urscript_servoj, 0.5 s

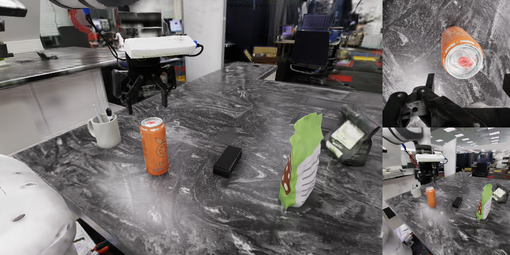R joints 5 -44 3 -143 5 99 -68, 318 64 189, -1 3 -100, -95 31 2, 88. Camera 15 -350 397, 66 59 -47, 65 -76 -3
servoj([0.0863, -0.7627, 0.0482, -2.4981, 0.0934, 1.7341, -1.1847])
rq_move(2)

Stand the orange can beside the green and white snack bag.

servoj([0.0835, -0.7631, 0.0556, -2.4880, 0.0603, 1.7248, -1.1605])
rq_move(0)
